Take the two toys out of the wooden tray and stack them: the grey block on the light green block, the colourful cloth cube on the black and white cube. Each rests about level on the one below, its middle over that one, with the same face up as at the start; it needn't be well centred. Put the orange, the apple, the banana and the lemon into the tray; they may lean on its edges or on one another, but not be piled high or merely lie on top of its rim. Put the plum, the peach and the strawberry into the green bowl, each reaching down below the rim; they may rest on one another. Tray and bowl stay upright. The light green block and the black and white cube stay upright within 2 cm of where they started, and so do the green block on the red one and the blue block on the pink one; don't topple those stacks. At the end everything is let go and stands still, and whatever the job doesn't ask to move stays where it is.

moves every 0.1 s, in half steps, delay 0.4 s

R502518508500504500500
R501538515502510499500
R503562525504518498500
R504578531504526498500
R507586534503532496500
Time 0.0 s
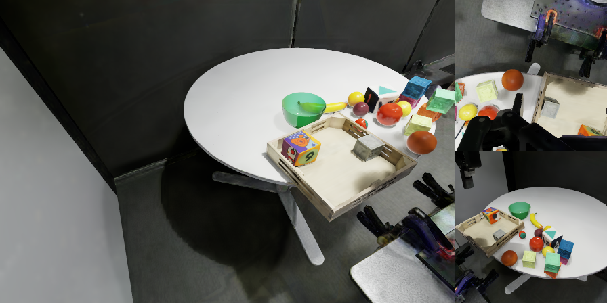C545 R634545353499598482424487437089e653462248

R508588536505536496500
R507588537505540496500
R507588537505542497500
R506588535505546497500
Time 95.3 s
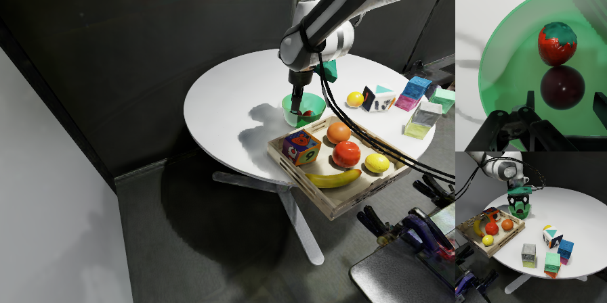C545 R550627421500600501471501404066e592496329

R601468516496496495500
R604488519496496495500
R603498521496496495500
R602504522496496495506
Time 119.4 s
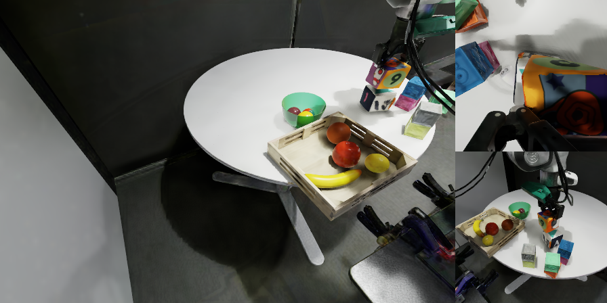C545 R626603430500600501401500487070e617478326

R510510506
R505508506
R504508503
R504510503
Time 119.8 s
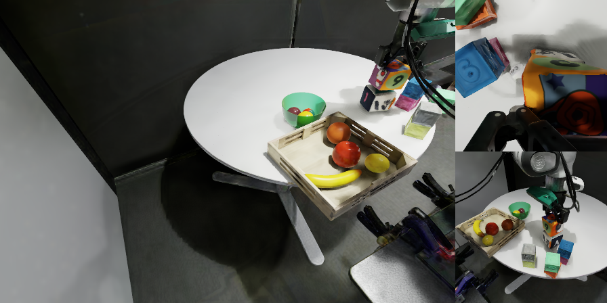C545 R631606433500600501401500488070e617481330

R503508501
R504504503
R504498505
R503496505
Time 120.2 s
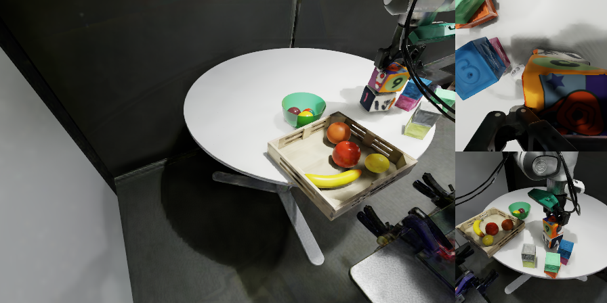C545 R631609433500600500401500488070e617483331

R504494505
R504494503
R504496503
R503496501500502500519
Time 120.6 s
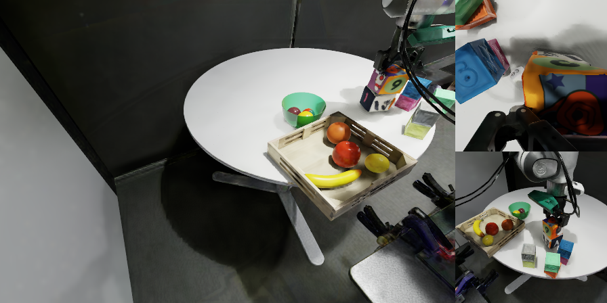C545 R631610433500600500401500488070e617484332

R499496498500502500519
R499498498498500501519
R498498496498500501513
R498498496
R498498496
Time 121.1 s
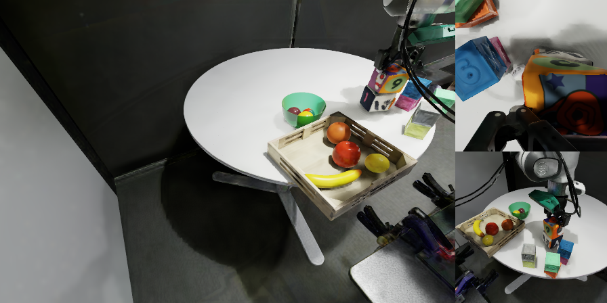C545 R632610434500600500401500489073e617484332

hold
hold
hold
hold
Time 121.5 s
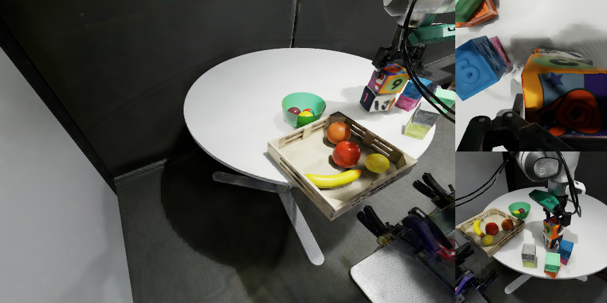C545 R632610434500600500401500489089e617484332

R502480499
R500460500
R501416497
R503378496
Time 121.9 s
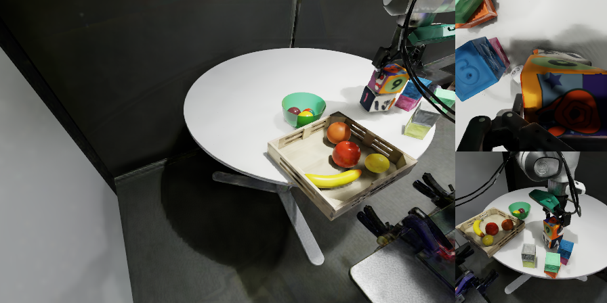C545 R632609434500600499401500489089e617484332

R505346493
R506330488
R504348485500504496500
R503372483499504494500
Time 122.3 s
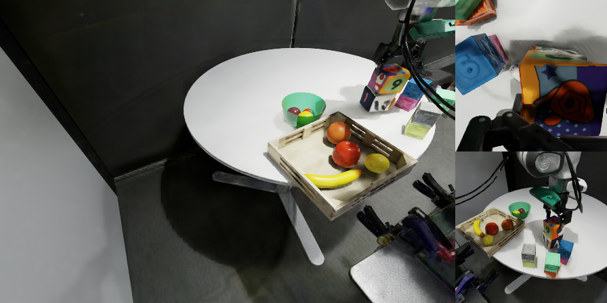C545 R631605435499600499401498488089e618482331

R504422485499504494500
R505464487499504494500
R506492488499504494500
R506504490498502492500
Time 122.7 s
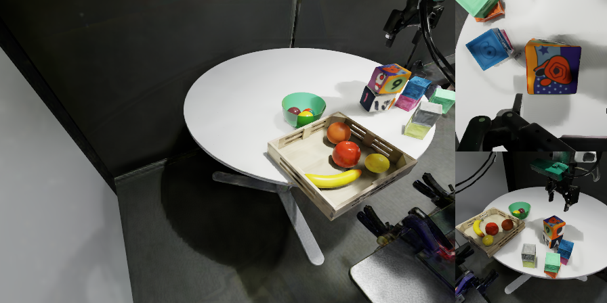C545 R631581436497600500401497487089e621475324

R506504490498502492500
R506504490498502492500
R505504493499502494500
R504504494
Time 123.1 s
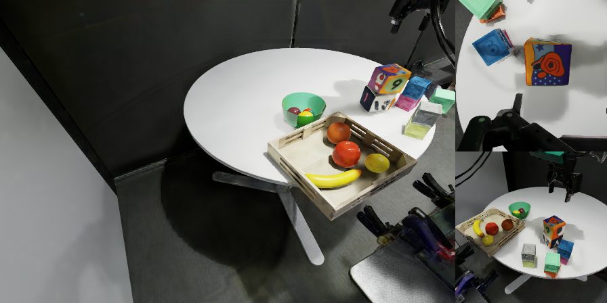C545 R631574435497600500401497488089e623472320

R503502496
hold
hold
hold
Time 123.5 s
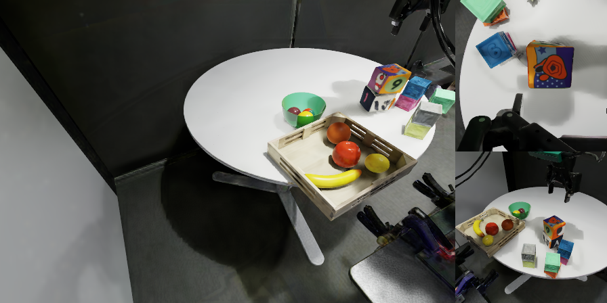C545 R631574434500600499401500488089e622472320

hold
hold
hold
hold
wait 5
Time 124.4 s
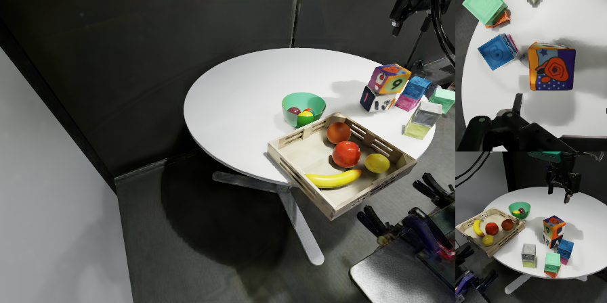C545 R632574434501600499401501489089e622472320

hold
hold
hold
